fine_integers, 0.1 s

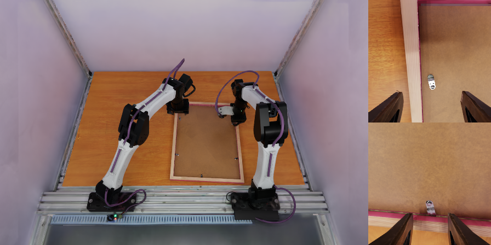R 391 -264 36, -6 -2 -100, 100 0 -6, 32. L 426 22 61, 10 -8 -99, -5 -100 8, 57. Camera -163 4 967, 51 -1 -86, 0 -100 1
39109,-26350,3632,-22021,-22019,803,3220,42593,2237,6144,30568,-642,1604,5660

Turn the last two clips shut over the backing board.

39264,-25253,5805,-19809,-24329,192,3169,42667,2711,5765,30783,-569,1482,5600
